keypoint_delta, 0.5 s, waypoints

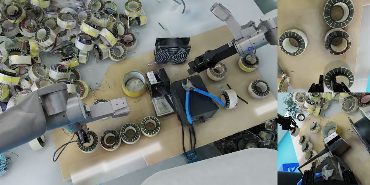R 172 690 362, -82 53 -22, 21 63 75, 51. L -165 747 161, 0 100 0, 33 0 -94, 17. Camera 832, 0 93 37, 100 0 0

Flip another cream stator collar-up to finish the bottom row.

R589495521567613540598555568 L496509494496500515507501483
